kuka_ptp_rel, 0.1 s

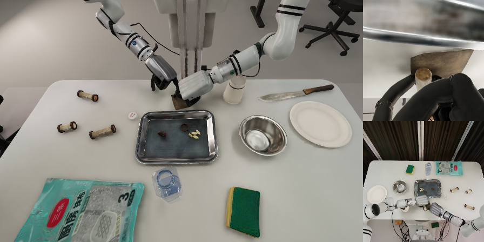R joints 58 -96 -21 -91 -68 60 -58, 295 -105 14, -12 -1 -99, 33 94 -5, 83, tips -42 75 135, -52 145 140, -39 71 78, -49 76 61, -64 78 50. L joints -67 -108 16 -48 104 53 -19, 325 -7 14, -48 -25 -84, 30 -95 11, 19, tips 19 96 118, 42 116 141, 33 73 79, 47 77 69, 61 81 58. Camera 719 7 469, -53 -6 -84, -5 100 -4

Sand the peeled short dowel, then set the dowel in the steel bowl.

R: GRIP(89.4)
L: PTP_REL {A1 0.25, A2 -0.07, A3 0.00, A4 0.86, A5 -0.07, A6 0.06, A7 -0.70}
L: GRIP(0.0)
